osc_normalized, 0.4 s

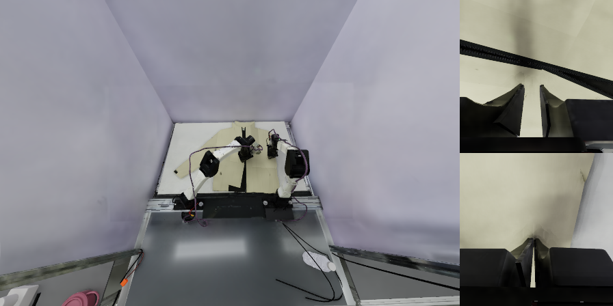R 355 -309 25, 27 -2 -96, -10 -99 -1, 0. L 319 -87 54, 3 -29 -96, -97 -25 5, 22. Camera -153 16 959, 51 0 -86, -1 -100 -1

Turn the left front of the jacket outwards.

[-0.003, 0.004, 0.002, 0.001, -0.007, -0.003, 1.00, -0.002, -0.001, 0.000, 0.009, 0.004, -0.002, 0.49]
